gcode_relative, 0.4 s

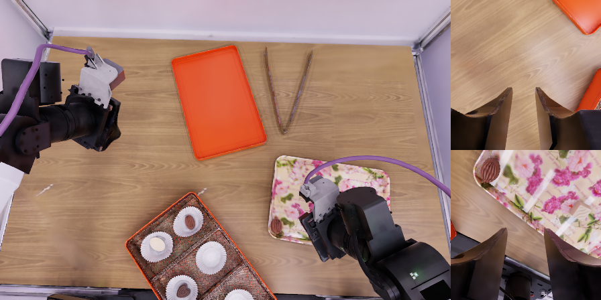R 194 -203 116, 34 24 -91, 56 -83 -1, 46. L 381 244 197, 50 -28 -82, -49 -87 -1, 29. Camera 171 3 752, 29 1 -96, 3 -100 0

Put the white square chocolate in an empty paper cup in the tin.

T1 G91 G1 X19.8 Y-40.4 Z-11.2 A-0.1 B0.0 C-12.4 S45.6
T2 G91 G1 X0.0 Y0.0 Z0.0 A0.0 B0.0 C0.0 S27.8
